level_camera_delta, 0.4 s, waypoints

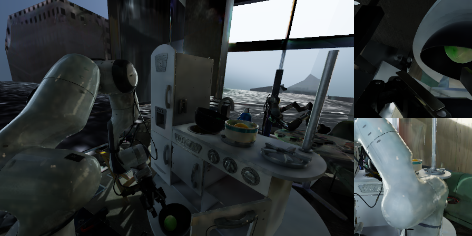R -51 582 534, 55 57 -61, 52 33 79, 75. Camera 687, 1 24 97, 100 -4 0

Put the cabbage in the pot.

R520465506511461553499
